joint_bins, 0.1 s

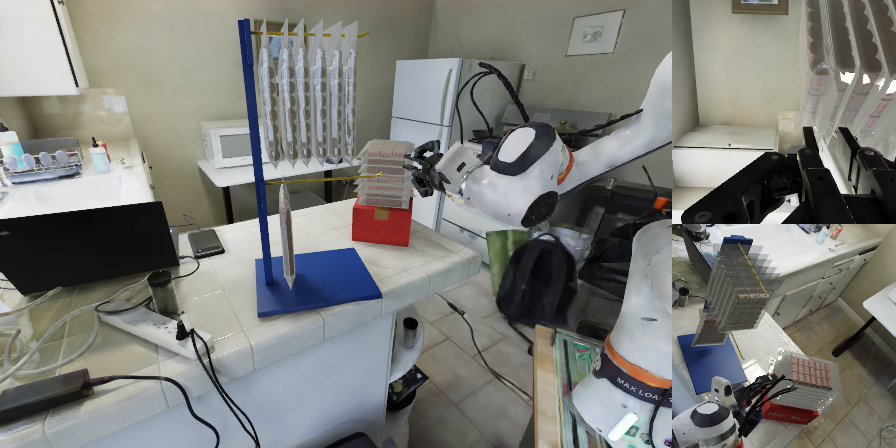R joints 5 -33 -9 -159 -138 132 53, 510 -122 268, 84 -54 0, 0 0 -100, 21. Camera 264 652 466, 46 -78 -42, -86 -51 0

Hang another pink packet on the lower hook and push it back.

128 130 127 130 127 128 129 62
